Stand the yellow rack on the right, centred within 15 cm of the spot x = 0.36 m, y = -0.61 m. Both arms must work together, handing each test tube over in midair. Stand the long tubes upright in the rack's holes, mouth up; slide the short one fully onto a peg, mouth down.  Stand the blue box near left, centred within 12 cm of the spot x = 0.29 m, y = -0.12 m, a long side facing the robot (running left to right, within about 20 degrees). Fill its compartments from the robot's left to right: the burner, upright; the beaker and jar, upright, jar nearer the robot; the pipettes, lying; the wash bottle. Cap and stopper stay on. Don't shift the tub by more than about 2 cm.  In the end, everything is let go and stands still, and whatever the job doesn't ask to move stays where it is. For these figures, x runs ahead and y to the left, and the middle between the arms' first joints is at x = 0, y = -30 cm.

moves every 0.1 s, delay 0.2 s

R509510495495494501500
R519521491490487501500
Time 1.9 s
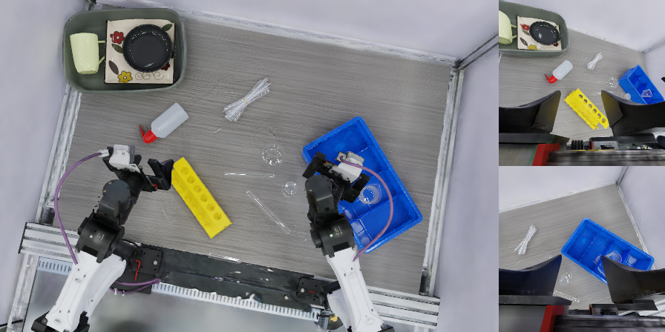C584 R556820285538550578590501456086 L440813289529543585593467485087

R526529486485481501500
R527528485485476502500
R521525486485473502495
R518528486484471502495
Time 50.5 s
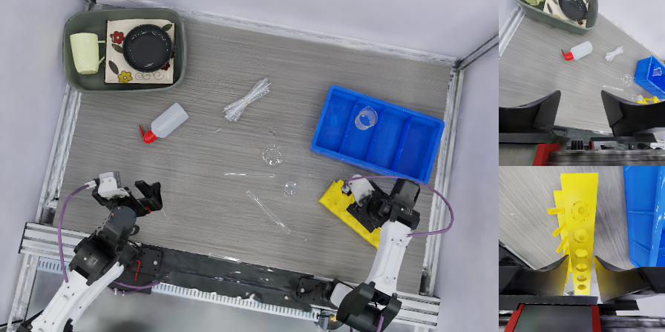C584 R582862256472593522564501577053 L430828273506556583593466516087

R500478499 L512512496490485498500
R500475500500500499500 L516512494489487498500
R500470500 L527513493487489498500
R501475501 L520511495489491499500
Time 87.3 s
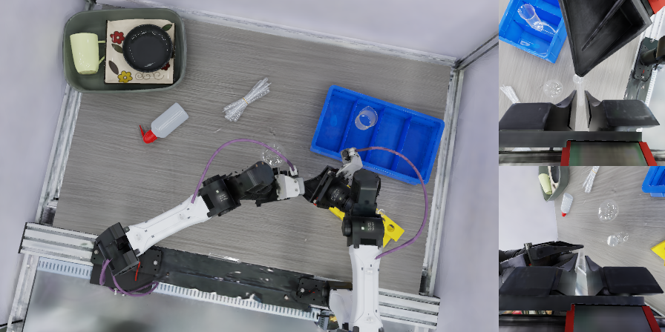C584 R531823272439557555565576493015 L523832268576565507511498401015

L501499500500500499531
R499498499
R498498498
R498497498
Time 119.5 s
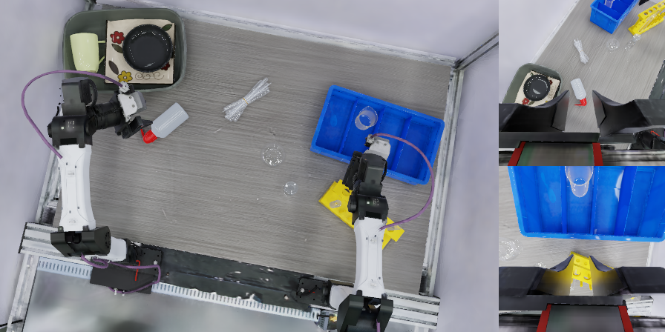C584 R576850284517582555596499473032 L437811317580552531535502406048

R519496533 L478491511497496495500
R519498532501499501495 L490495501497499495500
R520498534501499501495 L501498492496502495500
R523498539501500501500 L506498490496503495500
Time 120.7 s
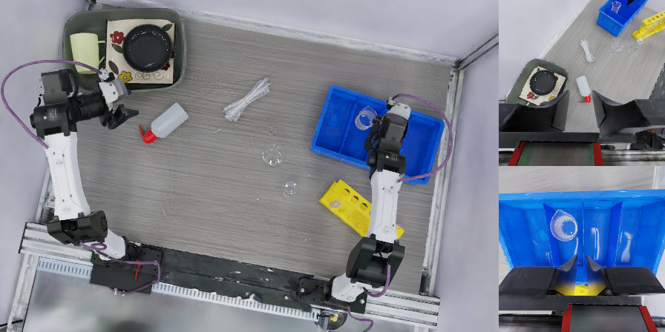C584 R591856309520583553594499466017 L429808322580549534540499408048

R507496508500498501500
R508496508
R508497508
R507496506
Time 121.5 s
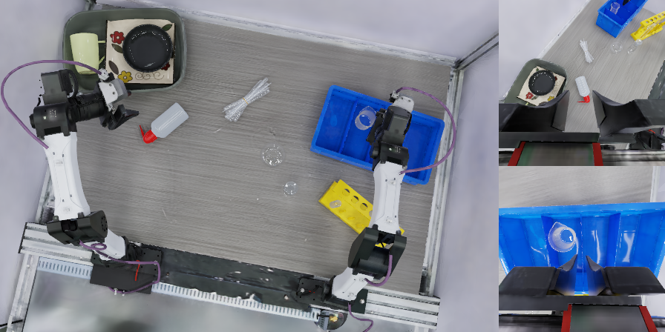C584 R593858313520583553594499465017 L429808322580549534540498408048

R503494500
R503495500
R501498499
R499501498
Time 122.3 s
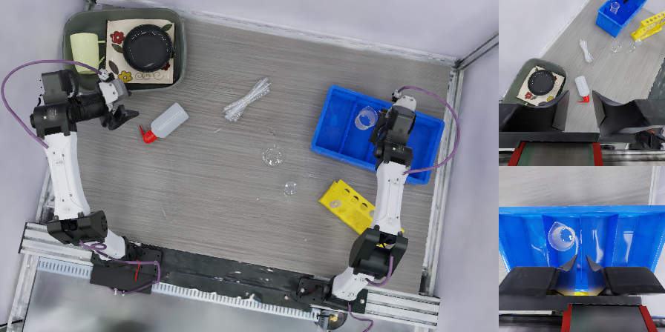C584 R594856313518583552595500468017 L429808321580549534540497408048

hold
R501507506502501499500
R502515511505501499500
R501525509504501499500
R500531505502501499500
R498532500
R499527499500501500500
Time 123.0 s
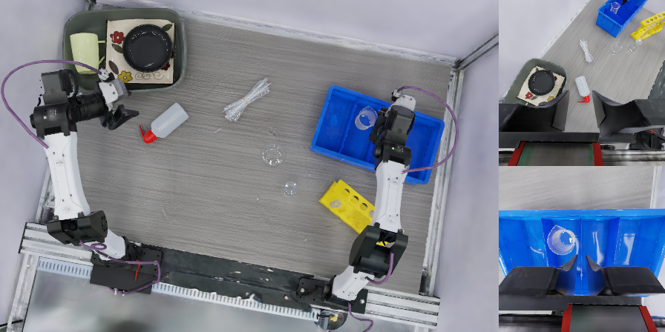C584 R595860314518582554595500468017 L429808322580549534540498408048

R499518499
R500515500
R499514500
R499516498500501500500
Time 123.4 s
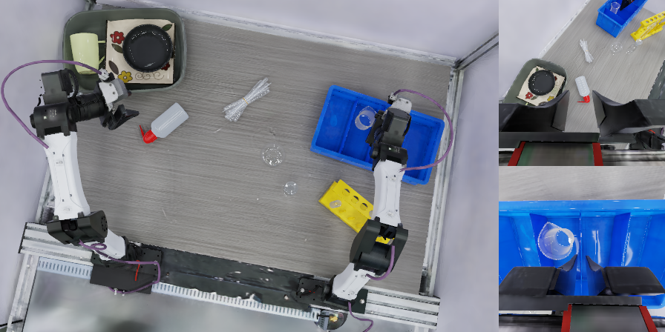C584 R594866314518583553595500468017 L429808322580549534540498408048

R498517497
R498518497
R498518496499501500500
R498515497
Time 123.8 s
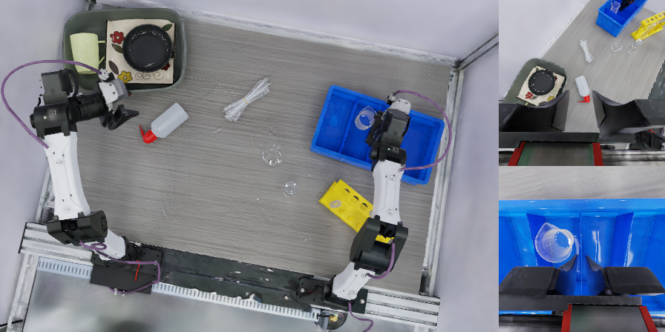C584 R594868314518583553595500468017 L429808322580549534540498408048

R499512497
R499509497
R499508497
R498508497
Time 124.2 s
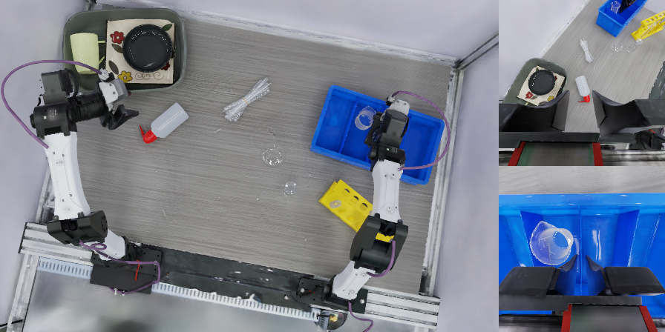C584 R594871314518583553595500468017 L429808322580549534540498408048

R499508497
R499506497
R500503499
hold
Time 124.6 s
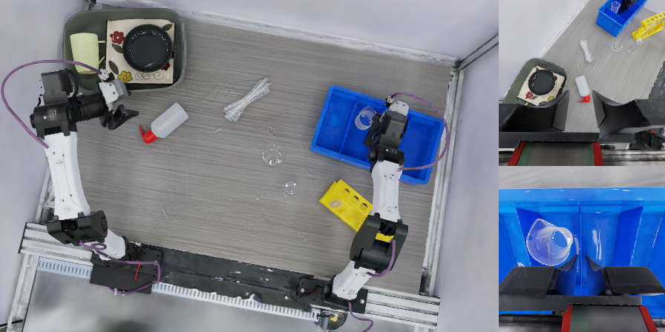C584 R594872313518583552595500468017 L429808322580549534540498408048

hold
hold
hold
hold
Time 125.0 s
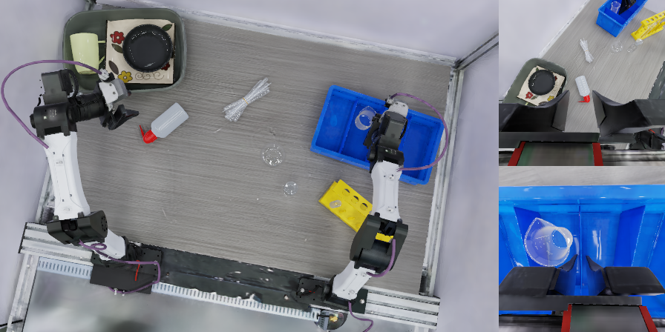C584 R594873313518583553595500468017 L429808322580549534540498408048

hold
R501500499499501500483
R501500499499501500483
R501499499499500500491
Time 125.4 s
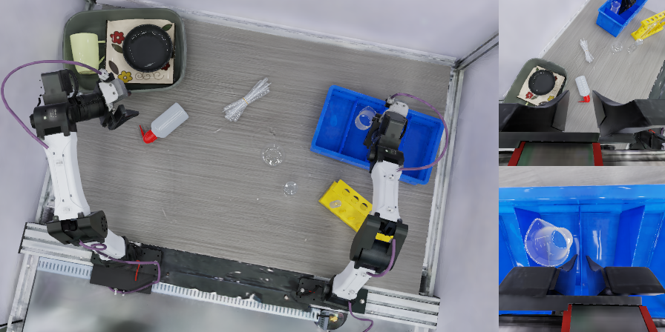C584 R594873313518583553595500467013 L429808322580549534540498408048

hold
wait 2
R500488499497500501499
R500476499494500501499
R501455503496500501499
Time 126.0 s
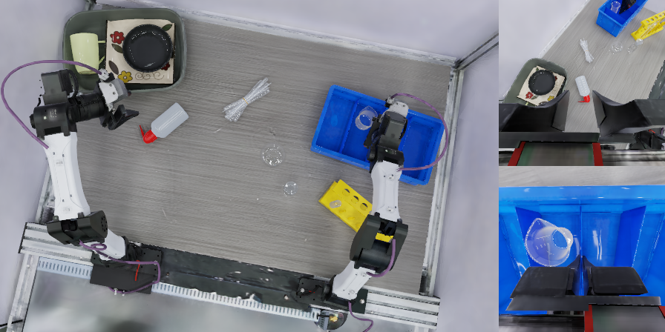C584 R594873313518583553595500467002 L429808322580549534540498408048

R503437509500500500499
R500418513505500498499
R499430515508499498499
R495427513509499497499
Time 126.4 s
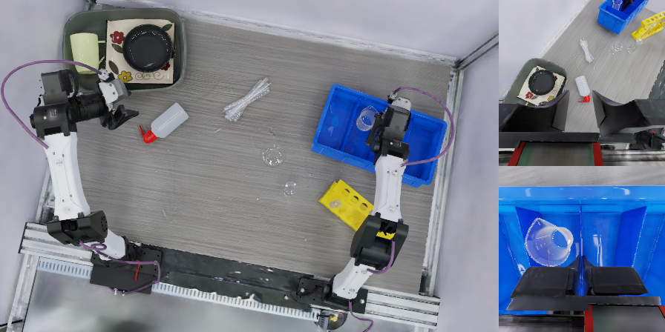C584 R594866312516588545594499467002 L429808322580549534540498408048

R492448506507498498499
R492456505506498498499
R494465509508498498499
R497468509509499498499
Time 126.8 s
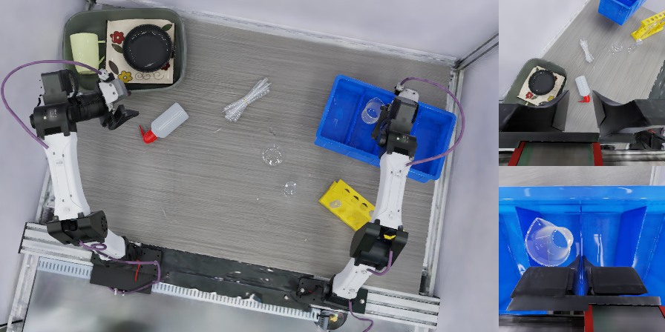C584 R594853314517587545594499466002 L429808322580549534540498408048

R499467512510499498499
R499466514511499498499
R499467514511499498499
R499472511510499498499
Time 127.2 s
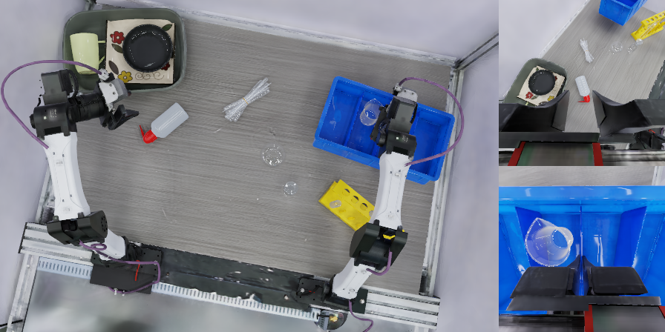C584 R593853313517588543594499467002 L429808322580549534540498408048

R498479507507499499499
R500484505506500499499
R501491505504500499499
R501498504
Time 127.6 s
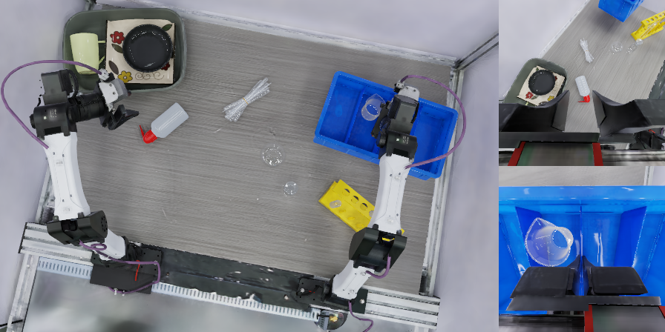C584 R593846315518585549594499467002 L429808322580549534540498408048

R500502503
R500503502
R500504501
R500504500
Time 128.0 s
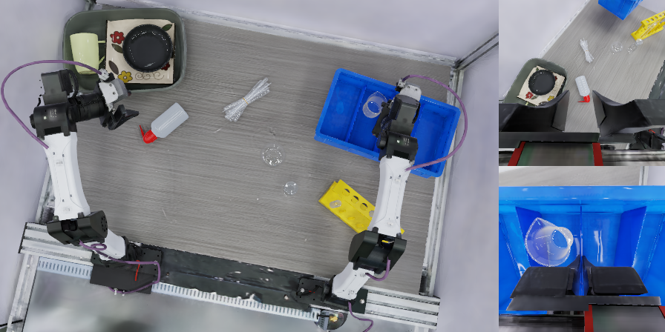C584 R593844316519583552594499467002 L429808322580549534540498408048

R500504500
R500504500
R500504499
R500504499
R500504499
R500504499
R500504499
R500504499
R500504499
R485500496
R471496493
R459492489
R467490488
R469485485501500500499
R472485482
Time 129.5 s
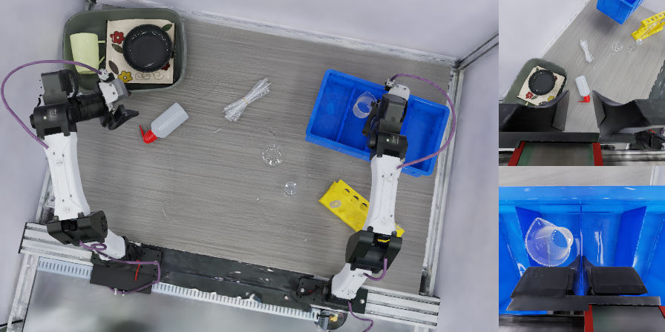C584 R584846316517584551595500469002 L429808322580549534540498408048

R467489480500501499499
R474492483
R468493485
R468493484499501500499
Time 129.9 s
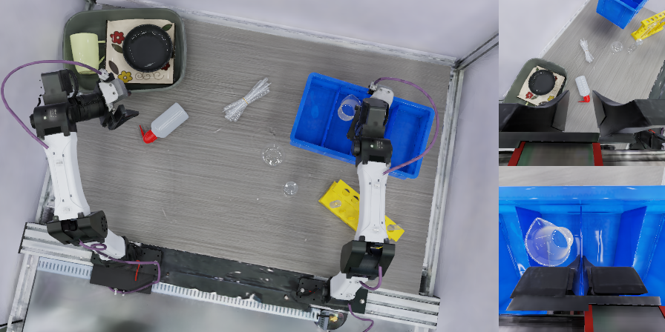C584 R574842314515583553596500471002 L429808322580549534540498408048

R465493482499501499499
R473494483
R472494481
R472495480498502498499
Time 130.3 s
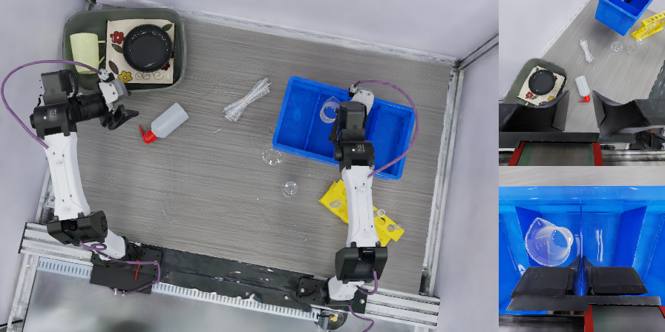C584 R561841312513583554597502475002 L429808322580549534540498408048

R469496478497502498499
R475497479497501498499
R474497478497501498499
R476497477497502497499
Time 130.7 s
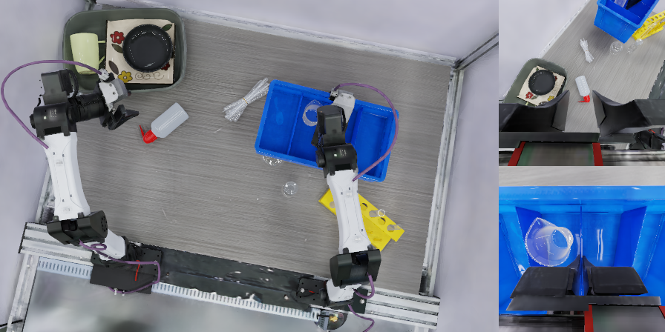C584 R549840310511583555597502477002 L429808322580549534540498408048

R472496475497503497499
R478497477497502497499
R477497477497502497499
R478496477498502497499
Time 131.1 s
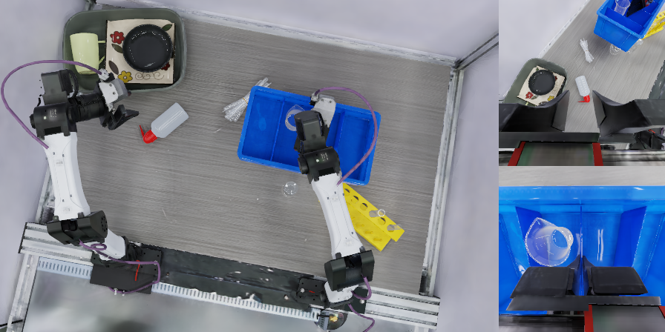C584 R537839306509583555598503480002 L429808322580549534540498408048

R474495476498503496499
R480494479499502496499
R478494478499502497499
R480492480499503497499
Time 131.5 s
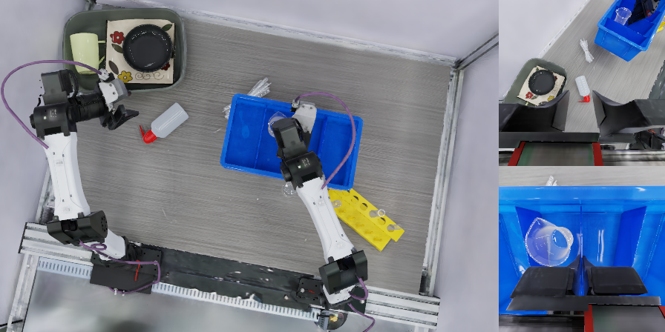C584 R526840301507584554598503482002 L429808322580549534540498408048

R476492479500503496499
R482492482500502496499
R479493482500502496499
R481496481499503495499
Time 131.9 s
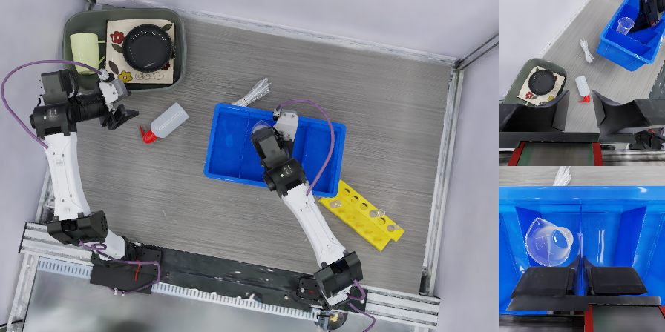C584 R515839296505584554599504485002 L429808322580549534540498408048

R478497479499504494499
R484500483498504494499
R482505483497503494499
R483509484497503493499
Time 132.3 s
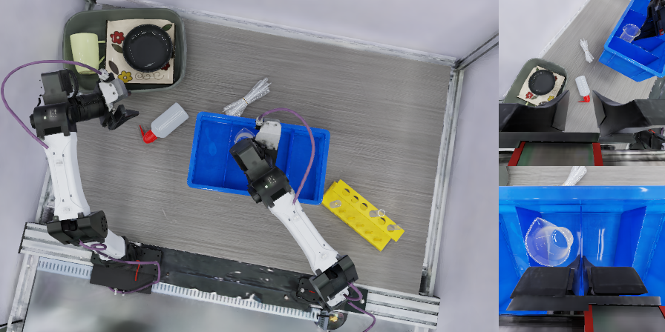C584 R504836290502583556599506488002 L429808322580549534540498408048

R478509482497503492499
R483507485498502492499
R480507485498501493499
R481507486499502493499
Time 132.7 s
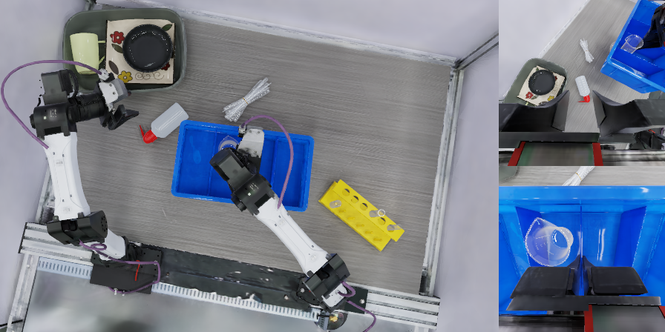C584 R493837285501583555599506489002 L429808322580549534540498408048

R478507485499502492499
R482508487500501492499
R481511486500501493499
R482513488500501493499
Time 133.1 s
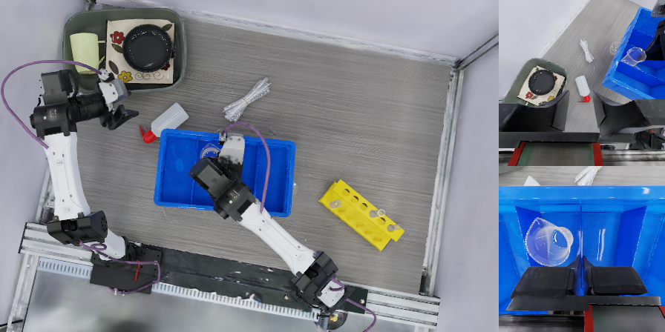C584 R482837281498583555599507492002 L429808322580549534540498408048

R478513490501502493499
R482512493501502493499
R482519492501502494499
R484524492502502494499
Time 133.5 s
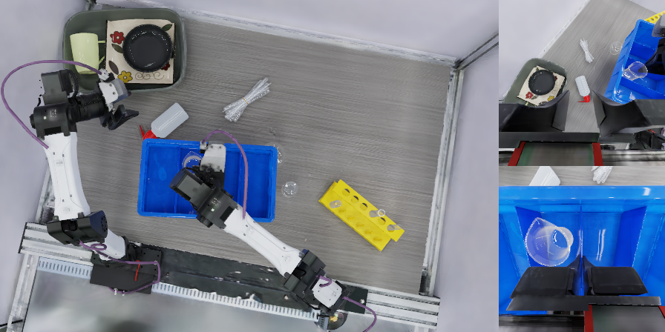C584 R470838277495583556600509496002 L429808322580549534540498408048

R481528494503502495499
R484525498503502495499
R485531499503502496499
R488536501503502495499
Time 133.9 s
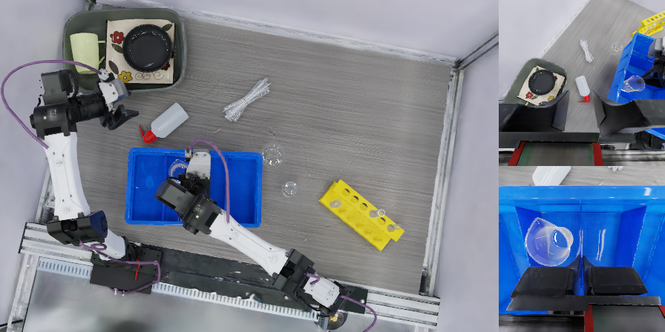C584 R462844272494583555600509498002 L429808322580549534540498408048

R491536502504502496499
R499545501503502493499
R507550500502502491499
R512548502501503490499
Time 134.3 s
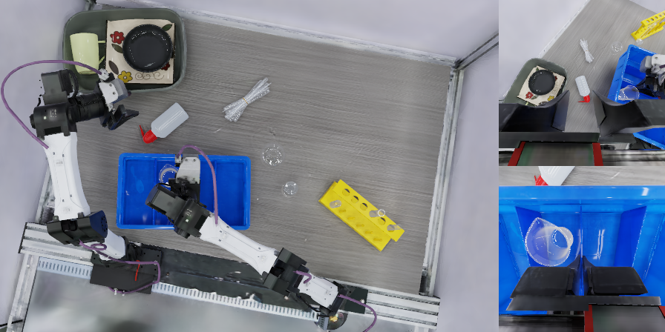C584 R455851270491583556599511500002 L429808322580549534540498408048

R513536505502503491499
R513529506502503492499
R514525505503503493499
R516526504502503492499
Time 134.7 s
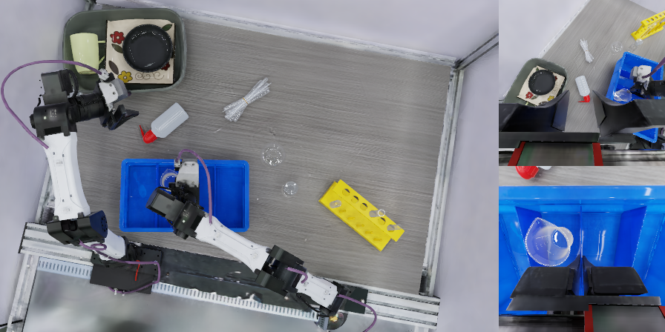C584 R454862269493584554600509500002 L429808322580549534540498408048

R518526503502503491499
R517521503502503491499
R516521504502503492499
R517521504502503491499
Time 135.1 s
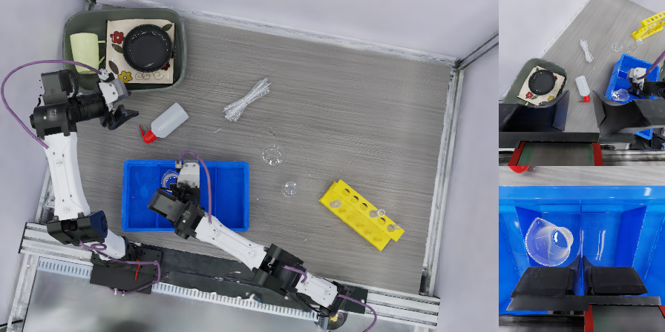C584 R455866269493584554600508500002 L429808322580549534540498408048

R518523503501503491499
R518522503501503490499
R518520503501503490499
R518518503501503490499
